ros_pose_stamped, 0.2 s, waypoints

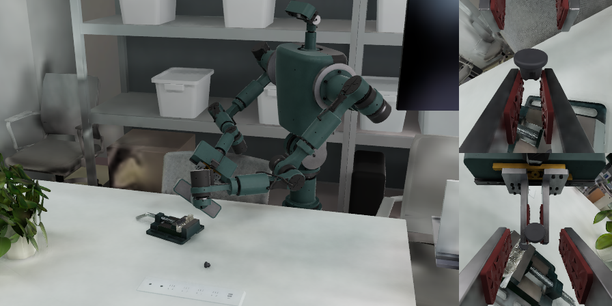R 470 161 161, 64 67 -38, 73 -36 59, 32. L 504 187 134, -18 -92 -35, -72 36 -59, 10. Camera 947 1738 870, -32 -88 -34, -94 34 0
right_pose: {position: {x: 0.4699, y: 0.1612, z: 0.1605}, orientation: {x: -0.609, y: -0.566, z: -0.554, w: 0.034}}
right_gripper: {position: 0.0322}
left_pose: {position: {x: 0.5041, y: 0.1869, z: 0.1337}, orientation: {x: 0.283, y: -0.772, z: 0.488, w: 0.293}}
left_gripper: {position: 0.0105}

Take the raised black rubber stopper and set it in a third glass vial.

right_gripper: {position: 0.0310}
left_pose: {position: {x: 0.5026, y: 0.1850, z: 0.1347}, orientation: {x: 0.283, y: -0.772, z: 0.488, w: 0.293}}
left_gripper: {position: 0.0041}
